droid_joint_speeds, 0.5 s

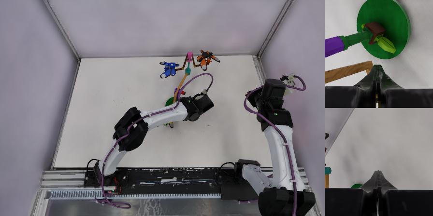R joints -7 55 55 -32 9 46, 307 -343 250, 81 -25 -52, -55 -63 -55, 0. L joints -61 127 104 -47 -38 0, 320 -45 87, 66 8 -75, -59 -57 -58, 0. Camera -150 17 968, 48 2 -88, -1 -100 -3

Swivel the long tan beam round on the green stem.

[0.00, 0.00, 0.00, 0.00, 0.00, 0.00, 1.00, 0.05, -0.08, -0.16, 0.12, 0.01, 0.06, 1.00]
